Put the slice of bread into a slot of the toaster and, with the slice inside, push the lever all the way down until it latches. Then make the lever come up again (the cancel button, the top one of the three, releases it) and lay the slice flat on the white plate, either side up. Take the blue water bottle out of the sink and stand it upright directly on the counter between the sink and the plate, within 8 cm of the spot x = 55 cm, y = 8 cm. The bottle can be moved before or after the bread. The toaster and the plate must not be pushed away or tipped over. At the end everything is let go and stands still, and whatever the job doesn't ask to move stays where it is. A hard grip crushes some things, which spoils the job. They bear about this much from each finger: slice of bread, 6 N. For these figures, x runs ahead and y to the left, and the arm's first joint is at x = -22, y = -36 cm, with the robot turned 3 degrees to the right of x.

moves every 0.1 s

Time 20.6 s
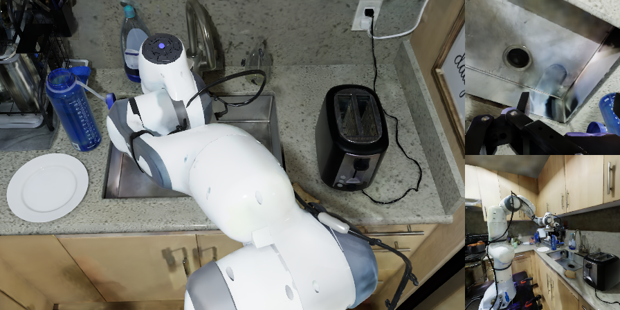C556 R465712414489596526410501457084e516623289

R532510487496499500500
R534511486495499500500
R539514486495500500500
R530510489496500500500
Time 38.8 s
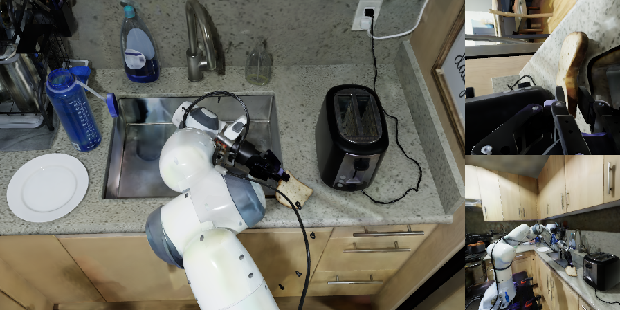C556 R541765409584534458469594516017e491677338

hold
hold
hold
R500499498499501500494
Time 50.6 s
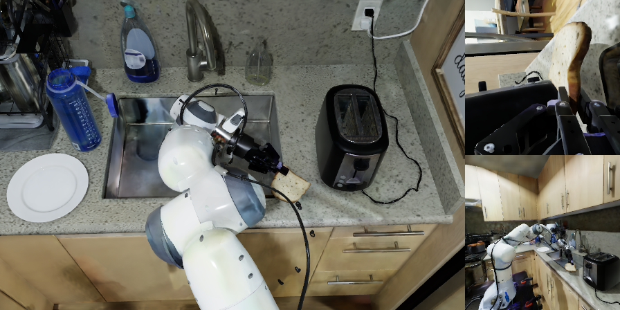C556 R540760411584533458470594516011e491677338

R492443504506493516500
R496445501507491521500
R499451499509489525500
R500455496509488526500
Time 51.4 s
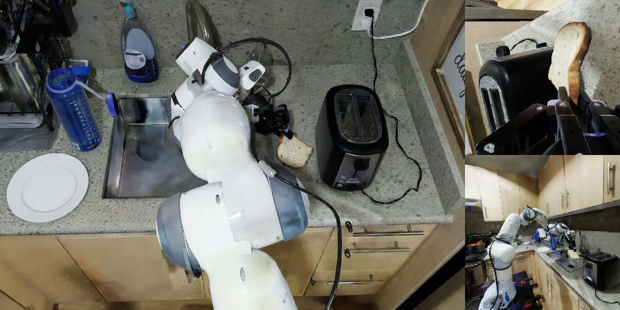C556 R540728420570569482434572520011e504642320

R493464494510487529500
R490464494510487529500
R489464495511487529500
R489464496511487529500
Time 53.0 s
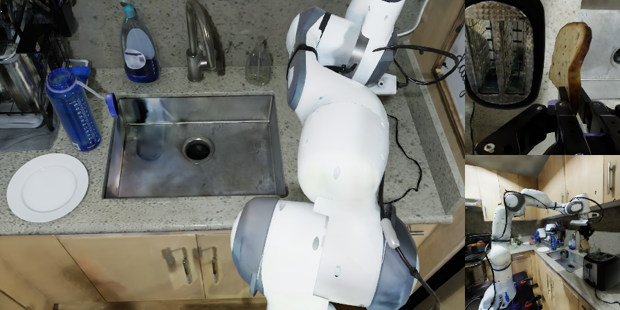C556 R562698431492597523400494494011e530627302

R529501521504496509500
R524500519504497508500
R519498517503497507500
R517497515503498507500
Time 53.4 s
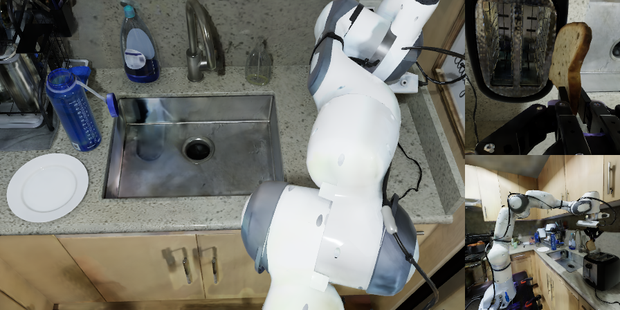C556 R570699435486596525401488491011e532630308

R516497512503498507500
R514497511503498506500
R511498510503499506500
R508497509502499505500
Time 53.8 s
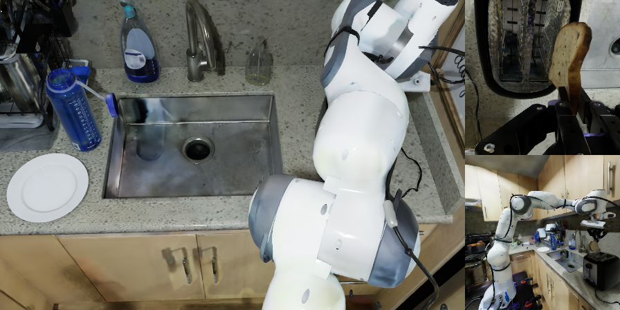C556 R576700438482595527402484488011e535633312

R506497509502499505500
R506497509502499505500
R507497509503499505500
R505497507502500505500
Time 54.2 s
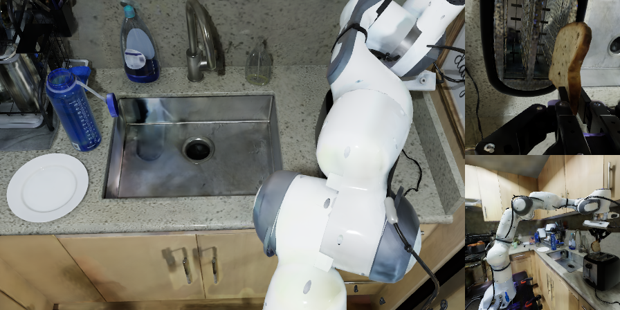C556 R578700439479594527402482487011e536635314

R502497506502500504500
R499496505502501504500
R498496505502501503500
R497496504502501503500
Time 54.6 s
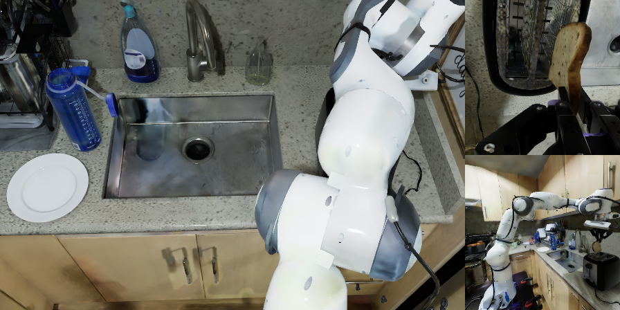C556 R579700440478594527403481486011e537636315

R498496503502501503500
R499497502501501503500
R500498501
hold
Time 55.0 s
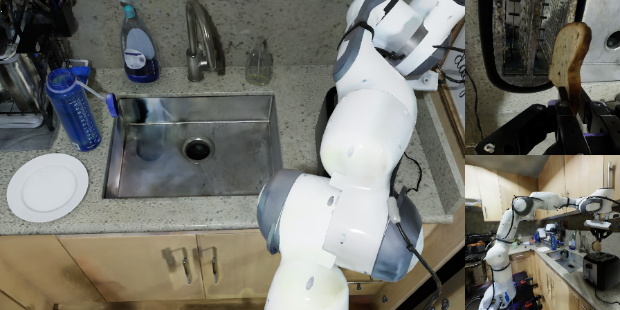C556 R579699440476593528403479487011e538636315

hold
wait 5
R500508500501501500500
R500516501501502500500
R500527501
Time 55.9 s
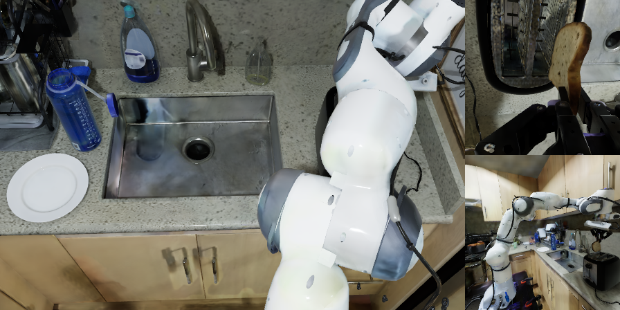C556 R578701440475593528403478487011e538636316

R500536502
R500540502
R500539501502501498500
R500531500503500498500
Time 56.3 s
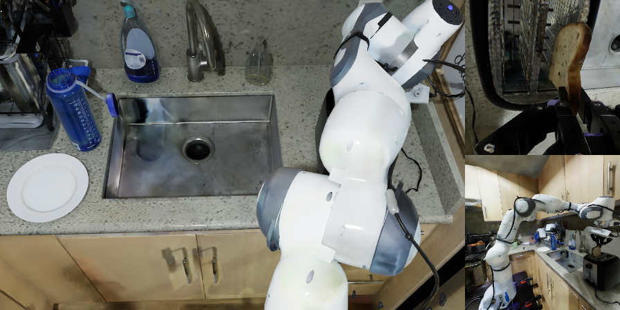C556 R578711441476593527403478489011e538638317

R500525499503500498500
R500520499503500499500
R500517499503500499500
R500515499503500498500
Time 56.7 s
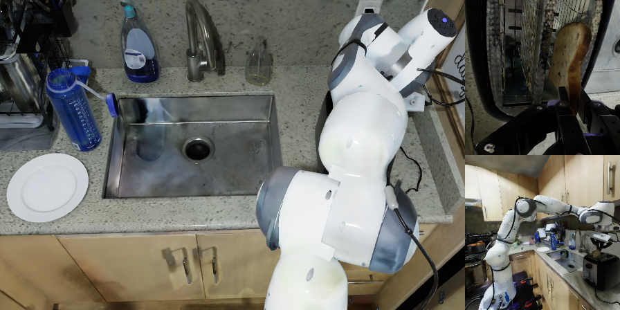C556 R578717441475593528403478489011e538638318

R500514499503500498500
R500513499
R500512499
R500512499
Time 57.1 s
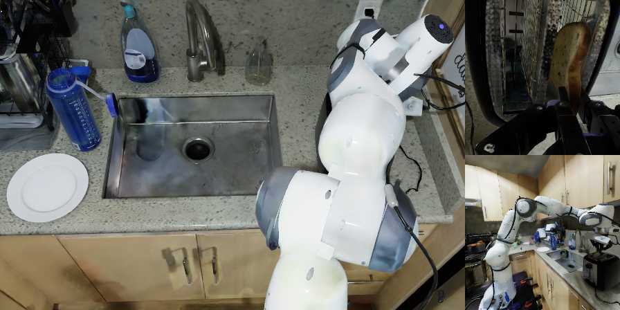C556 R578720441476593528403478489011e537638319

R500511500
R500508500
R500505500
R500503499
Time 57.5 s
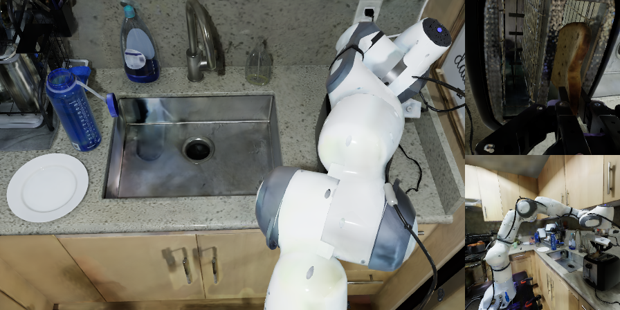C556 R578722441476593528403478489011e537639319

R501503499
R500502498
R498500497
R497498497
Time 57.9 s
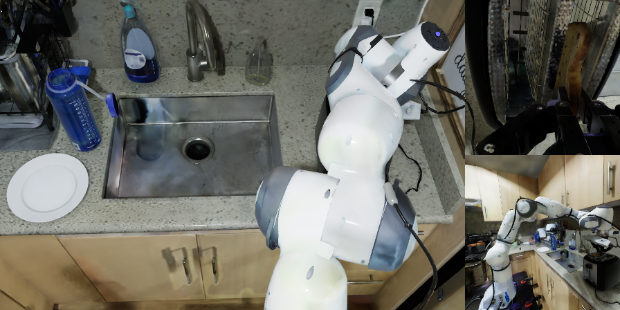C556 R579723441477593530403480489011e537639319

R497497497
R497497497
R498498498
hold
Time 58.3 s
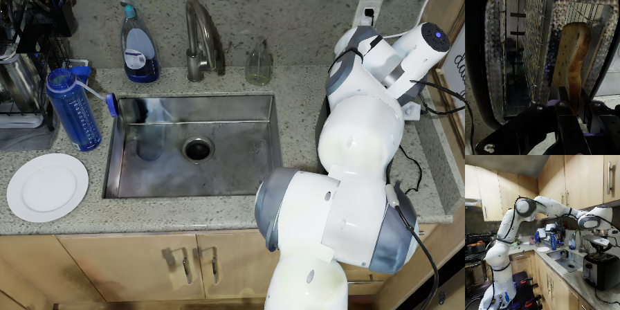C556 R578723441477592530403479488011e537638318

hold
hold
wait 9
R501501501499500500509
R501501501499500500509
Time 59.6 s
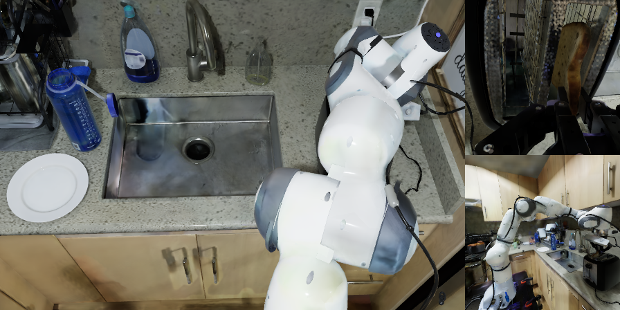C556 R578723440477592530403479488016e537637317

R501501501499500500508
hold
hold
hold
hold
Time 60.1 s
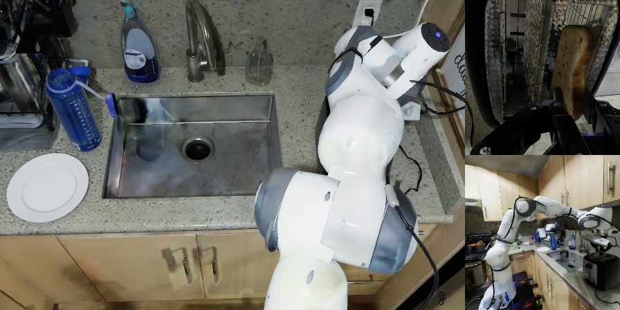C556 R578723441477592530403479488020e537638318

hold
hold
hold
R499484498
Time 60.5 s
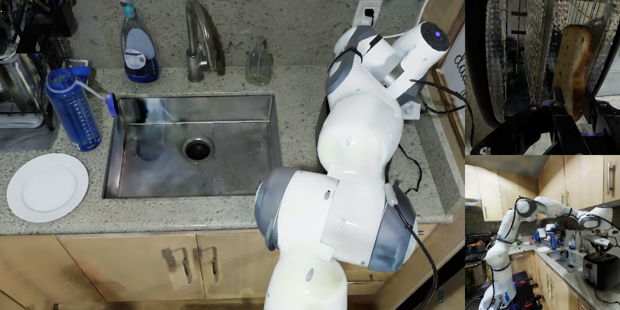C556 R578723441477593530403479488020e537638318

R499468498
R501465484500501498494
R502468469501503496494
R500477465501503496495
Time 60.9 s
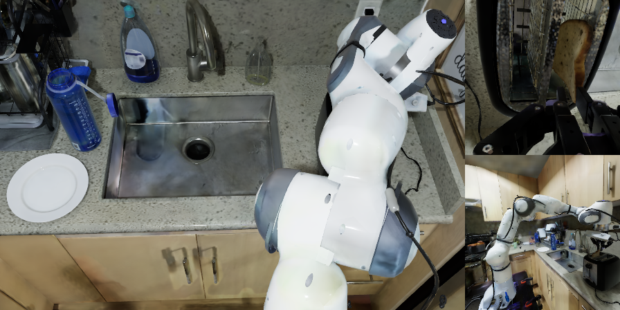C556 R580715439480593530402482490014e537636315

R498487454502503496486
R497494449503504495486
R497499443504505493488
R494500451504504495500
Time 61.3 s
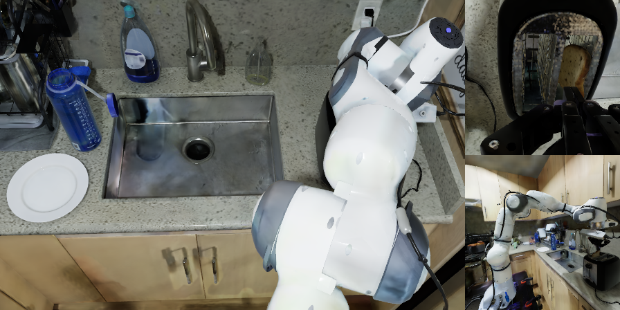C556 R584713429486594531401488493000e535629305

R491502449504503495500
R491504447505503495500
R493506445505504494500
R491505453505503495500
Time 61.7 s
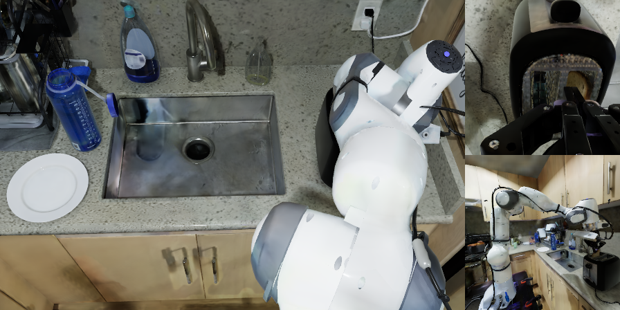C556 R586714417493594533400494497000e535624294

R489506458504502496500
R489507464504501497500
R490508468504501497500
R491508472504501497500
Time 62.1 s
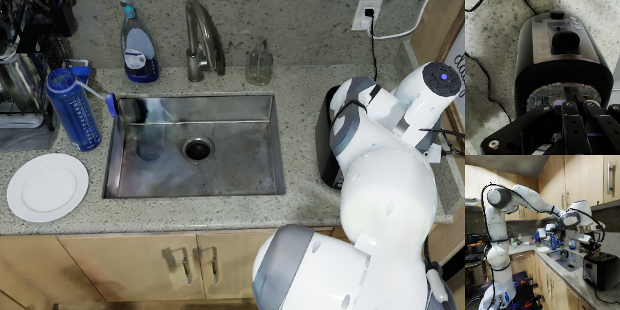C556 R586716409496594534400496499000e535622286

R491506476504501497500
R491504479504500498500
R492503481503500498500
R493502482503500498500
